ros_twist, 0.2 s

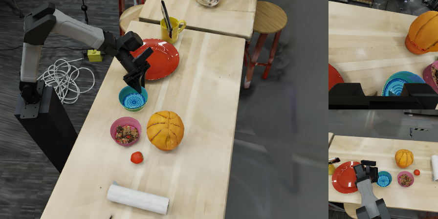R 457 -7 38, 56 -51 -65, -47 -84 25, 26. Camera 497 -764 1008, 4 55 -83, 100 -8 0

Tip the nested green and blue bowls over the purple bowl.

twist: {linear: {x: -0.007, y: 0.013, z: 0.022}, angular: {x: 0.00, y: 0.00, z: 0.00}}
gripper: {position: 0.026}
